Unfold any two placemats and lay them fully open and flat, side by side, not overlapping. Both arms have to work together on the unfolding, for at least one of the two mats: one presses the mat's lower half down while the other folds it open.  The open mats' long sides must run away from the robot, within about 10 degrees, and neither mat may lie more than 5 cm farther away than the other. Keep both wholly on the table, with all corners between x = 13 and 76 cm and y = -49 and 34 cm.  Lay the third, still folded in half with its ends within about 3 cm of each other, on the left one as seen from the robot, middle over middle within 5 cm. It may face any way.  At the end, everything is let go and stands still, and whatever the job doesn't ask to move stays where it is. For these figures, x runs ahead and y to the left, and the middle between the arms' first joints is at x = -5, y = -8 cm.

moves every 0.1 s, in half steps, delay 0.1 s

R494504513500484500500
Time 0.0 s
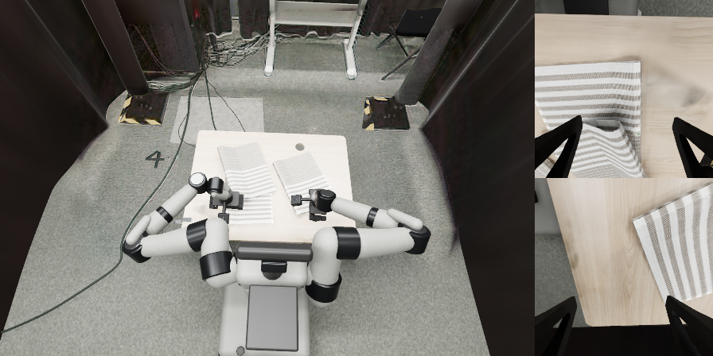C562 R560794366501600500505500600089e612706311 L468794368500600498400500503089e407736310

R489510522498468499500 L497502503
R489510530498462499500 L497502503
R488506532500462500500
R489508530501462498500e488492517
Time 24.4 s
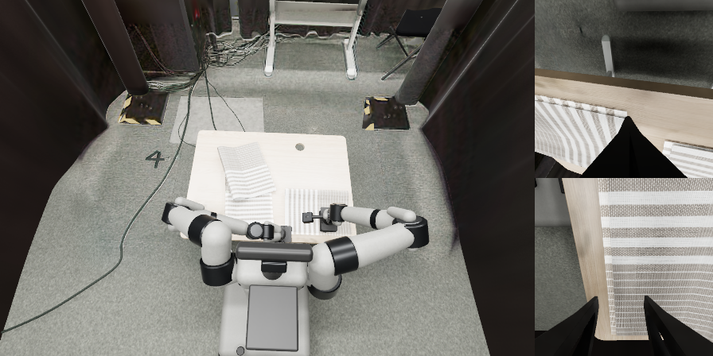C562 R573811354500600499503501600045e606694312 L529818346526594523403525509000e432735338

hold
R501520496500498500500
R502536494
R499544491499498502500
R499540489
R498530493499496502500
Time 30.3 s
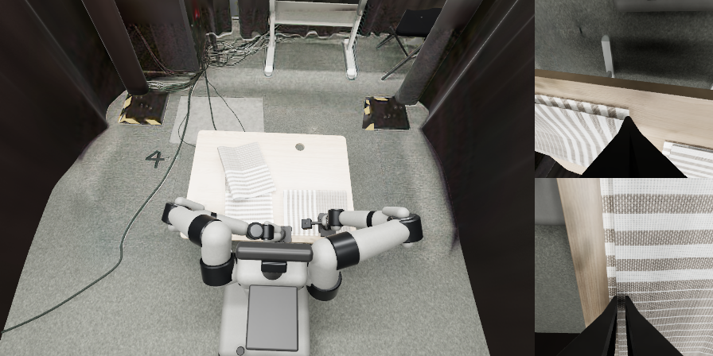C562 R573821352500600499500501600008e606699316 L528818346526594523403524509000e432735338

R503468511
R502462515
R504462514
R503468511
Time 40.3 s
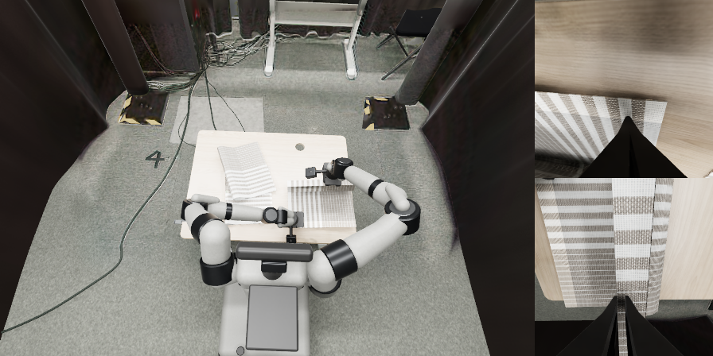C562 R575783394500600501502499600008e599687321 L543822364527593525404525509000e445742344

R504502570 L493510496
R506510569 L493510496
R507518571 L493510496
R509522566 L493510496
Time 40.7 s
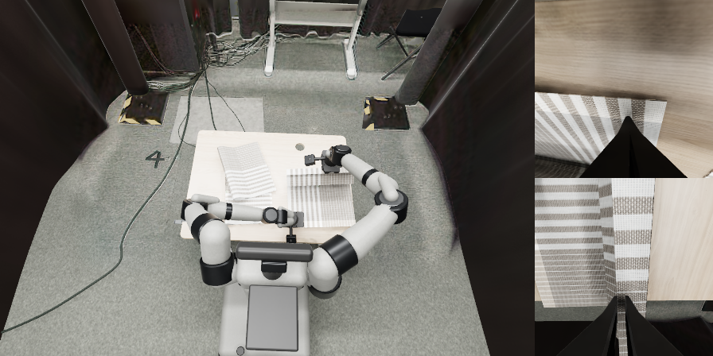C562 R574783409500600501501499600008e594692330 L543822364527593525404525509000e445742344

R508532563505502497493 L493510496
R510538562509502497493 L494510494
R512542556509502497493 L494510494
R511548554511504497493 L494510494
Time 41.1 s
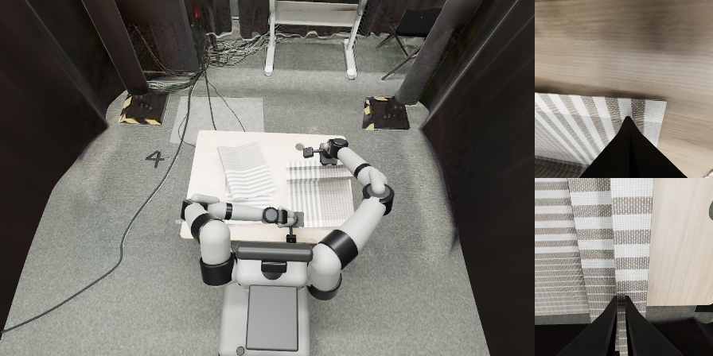C562 R574788421500600504500496600008e589700338 L543822364527593525404525509000e445742344

R513552554514504496493 L494510494
R512552548514502496493 L494510494
R511554545514502496493e481554521 L494510494
R514554548514502496493 L494510494
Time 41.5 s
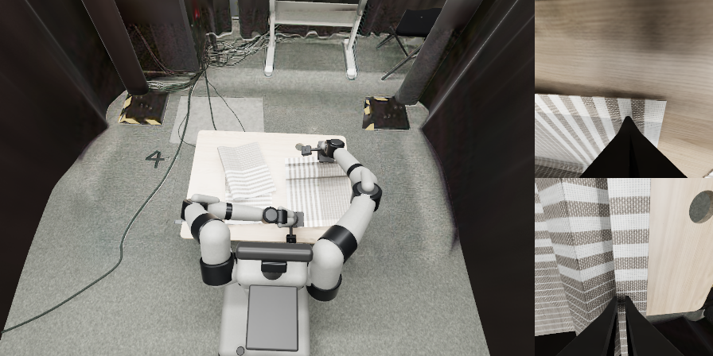C562 R574797432499599514500486599008e584709344 L543822365527593525404526509000e445742344

R516554543512504495493 L494510494
R515538519506504495529 L494510494
R517514505504504495528 L494510494
R524498503502502494521 L495508494
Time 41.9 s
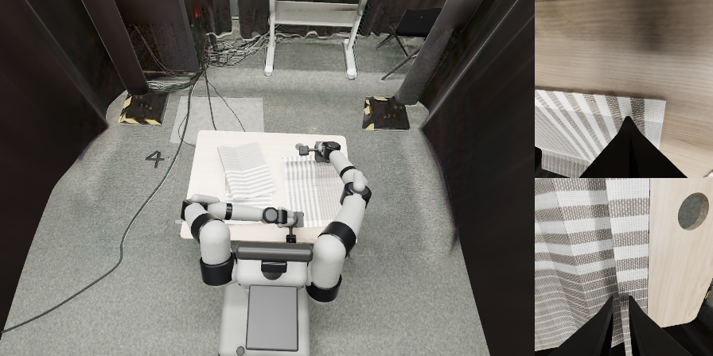C562 R572806438498598519500481598023e580717348 L542822364527593525404525509000e445742344

R533498502502504492500 L497504497
R535498502502504492500 L497504497
R537498501502506492500 L497504497
R527498500502504494500 L496504499
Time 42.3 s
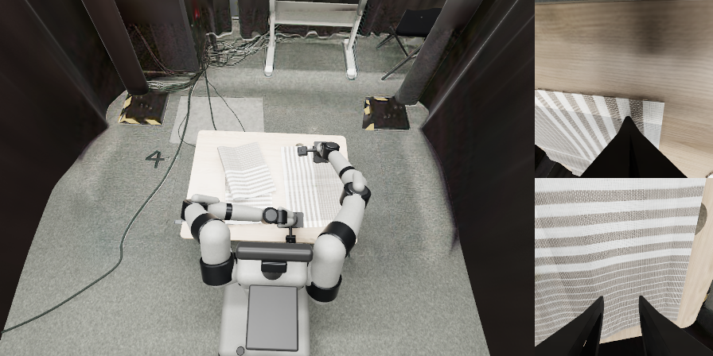C562 R571806438497598520500480598035e580717347 L542823364527593524404525509000e445742344

R522458475 L496504499
R511418451 L496502499
R506426475 L496504499
R515460505 L496504499
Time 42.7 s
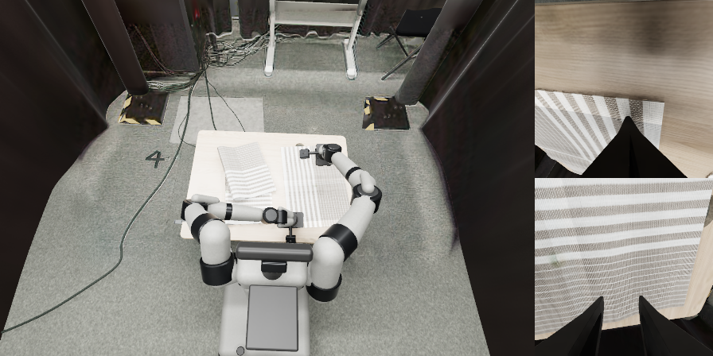C562 R572799432500598519500481598035e586711343 L542823364527593524404525509000e445742344

R511494504 L496502499
R506510494 L496502499
R503506497 L498502499
R503504499 L499504497
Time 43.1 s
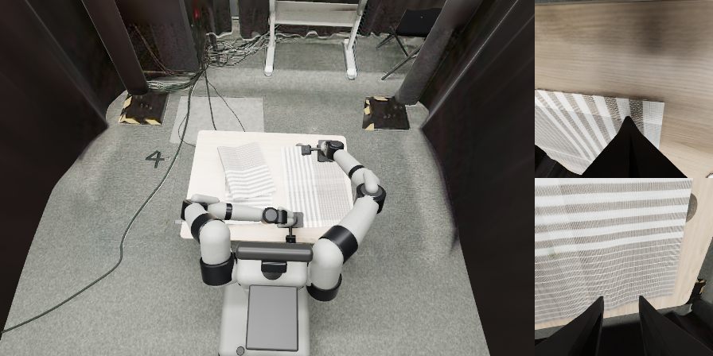C562 R573795433500598521500479598035e587707342 L542823364527593524404525509000e445742344

L498502499
L498502499
L498502499
L496504499
L496504499
L498502499
L496502499
R492500498498496499505 L496490499
R485500495498492499505 L494480498
R481498494498488499500 L493470502
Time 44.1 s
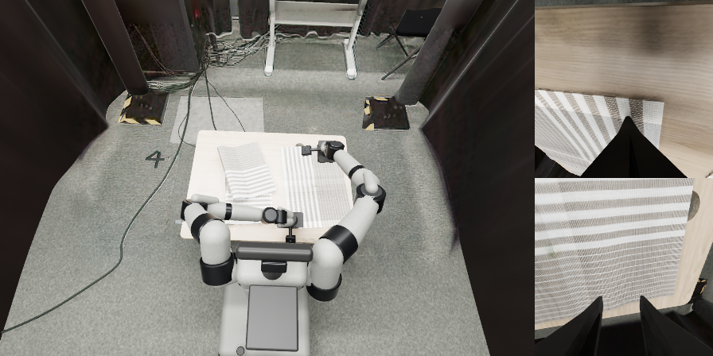C562 R574796432501598521500479598038e587708342 L542823363526594523404525508000e445741344

R474496496500486500500 L495464509
R474496496501486498500 L501458511
R474494496501486498500 L501458511
R476492497501486498500 L500458513
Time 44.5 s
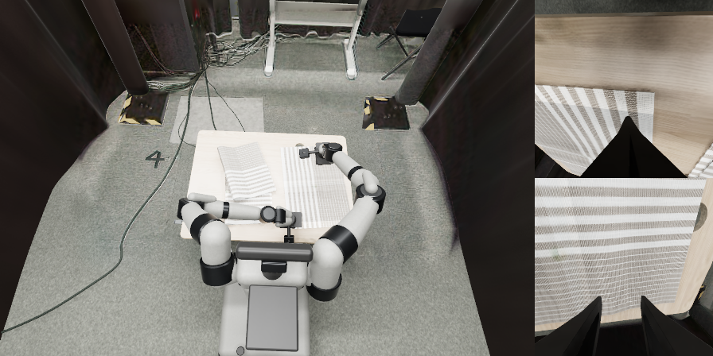C562 R571797430500598519494481598039e587708342 L539819362525594522403524508000e442738344

R477490501500488500500 L504462514
R477490499501488498505 L504462516
R475492499501488498505 L500460513
R471492497501486498500 L500456515
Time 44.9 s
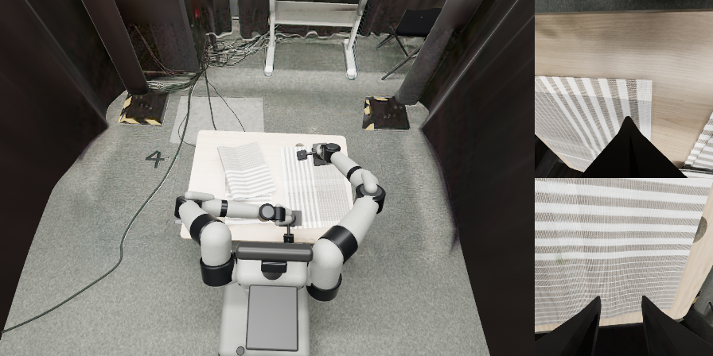C562 R568797430499598519488481597041e587707342 L539814362525594522403524508000e441735344

R471490497500486500500 L498456512
R471490497498486499500 L498456512
R473492498499486497500 L500456513
R473492498501486498500 L500456515
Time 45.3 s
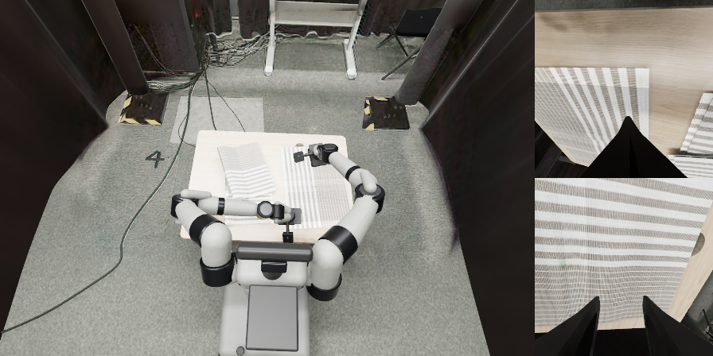C562 R564797429498598518481482596043e587707342 L537808362525594522403524508000e438732344

R478492497501488498500 L500462513
R476492497501488498505 L492468512503498499500e485492493
R473492498501486498505 L484470512502494501500e480492490
R468492496500484500500 L480472511501492498500
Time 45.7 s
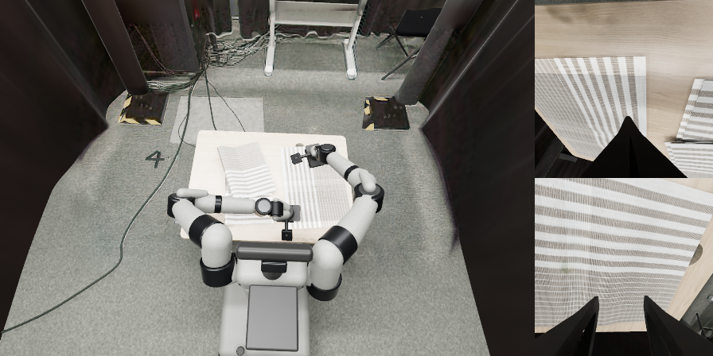C562 R561797428498598518475482595045e586707342 L535802363524594522403523508000e436729343

R470492495498484499500 L481476509501492498500
R472492496499484497500 L481472515503492499500
R472492496501486498500 L483468514503492499500
R470492495501486498500 L482468517503492499500
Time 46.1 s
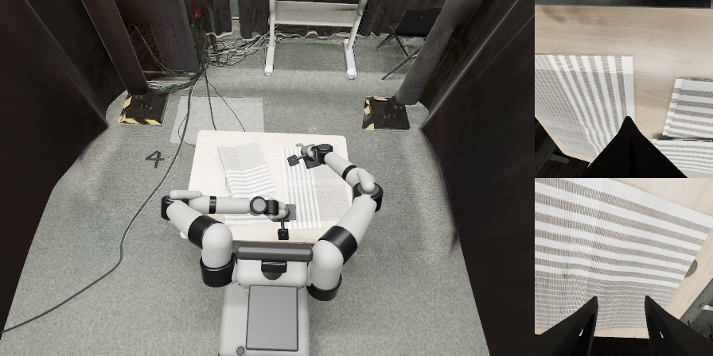C562 R556797427497599517467483593046e585706343 L530800362523595520403523503000e432727341

R472492496501486498505 L478476516503490499500
R471492497501486498505 L474482515504490499500
R474492496499486497500 L475484513503490499500
R472492496499484497500 L475484513503490499500
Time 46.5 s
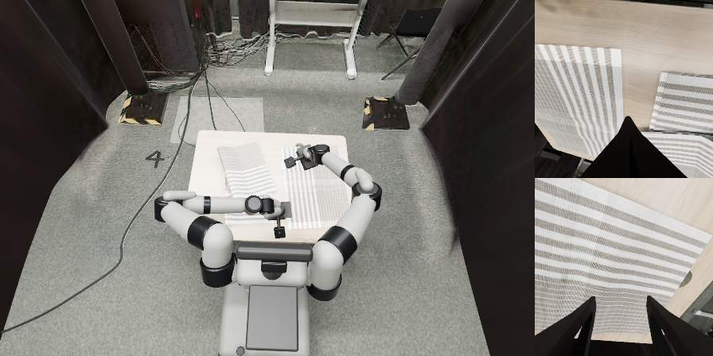C562 R552797426496599516461483591050e584706343 L525798364521596521403522497000e428724338

R472492496501484498500 L477486514503490499500
R476492495501486498500 L477484514503492497500
R475494494499486497500 L477484512503492497500e489466488
R476492497501488498500 L482486511503492499500e494468494
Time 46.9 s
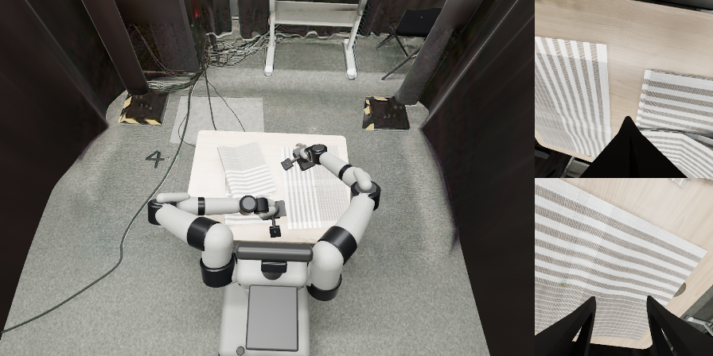C562 R548797425496599516454484587050e583706344 L519798364520596521403522491000e424721335

R476492497501488498505 L481486513503492499500
R478492497501488498505 L479486514503492499500
R474492496501486498500 L475486513503490499500
R475492494499486497500 L479484512503492499500
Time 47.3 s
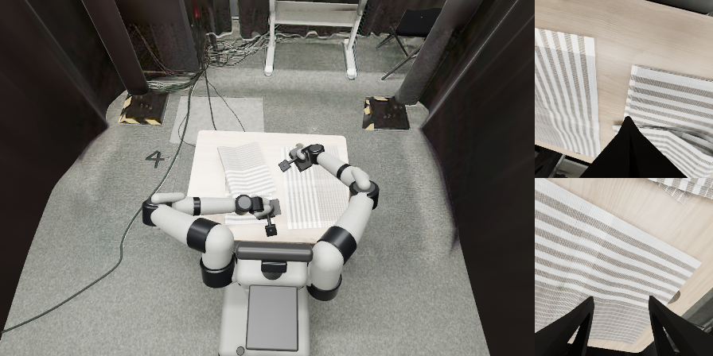C562 R545797424495599515449485584054e582706344 L513798365518596520403521485000e422716332

R475494494499486497500 L477486512503492499500
R474494496501486498500 L477486512503492499500e493468487
R476492495501486498500 L477486512503492499500e493466487
R480492496499488497500 L483484516504492499500
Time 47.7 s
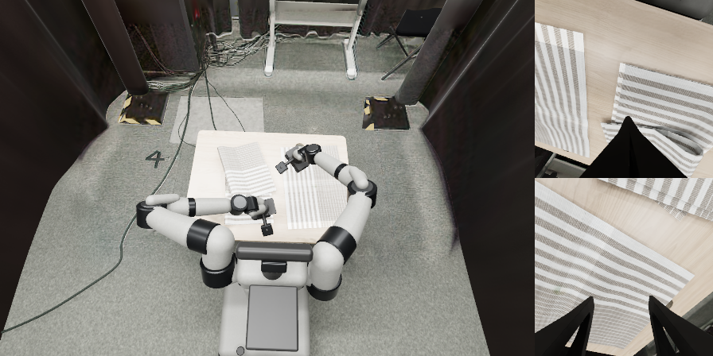C562 R541798423495599514442486581054e581706345 L508797364517597519404521480000e420713329

R478492495499488497505 L481486515503492499500
R474492496501486498505 L477488512503492499500
R476492497501486498500 L475488513503492499500
R478492497501486498500 L475488513503492499500
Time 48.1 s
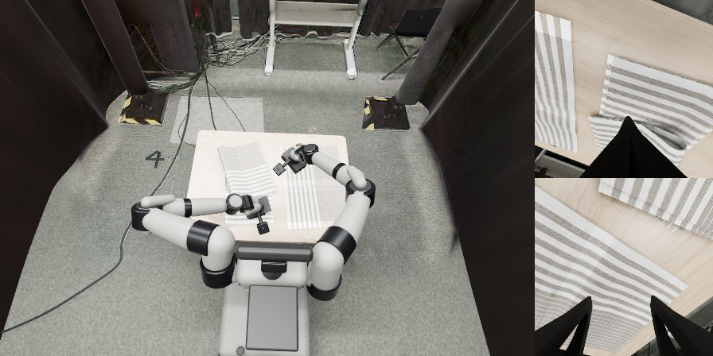C562 R537798422494599513437486576058e580706346 L502797366515597519406520473000e418709326

R476494495501486498500 L477486512503492499500e498468487
R478492495501486496500 L479484512503492499500e500466487
R478492495499486496500 L478484516504492499500
R480492496499488497500 L478488518504492499500
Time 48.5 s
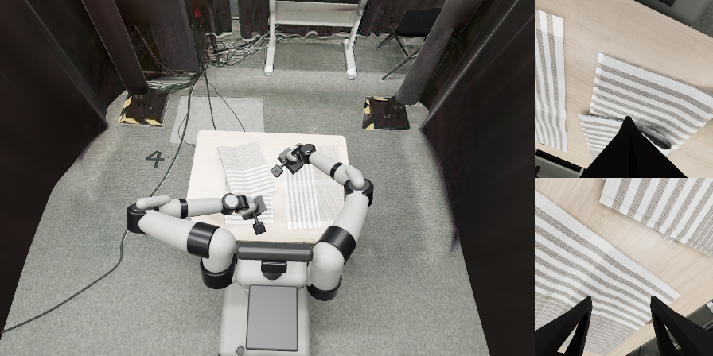C562 R533798420494599512431487571058e579706346 L497796365515597517407520468000e417705323

R480492498501490498505e497506503 L479488514504492499500
R482494499501490498505 L477488514502492501500
R478494497501488498500 L475488513502492501500
R479502487497486497500 L475488513503494499500
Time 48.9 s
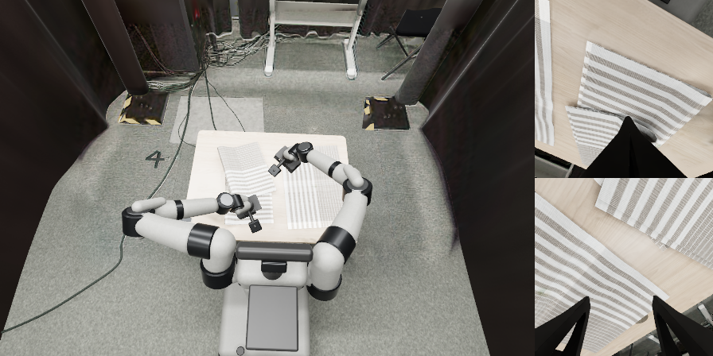C562 R530795421495599513427487567062e578706347 L492796366513598517409519462000e416703320

R476502489497486497500 L474488515503492499500e500474485
R475500492499486497500 L472488516504492501500e502474488
R479500494501488498500 L476486518504492501500
R485500493499490497500 L481488513504494499500
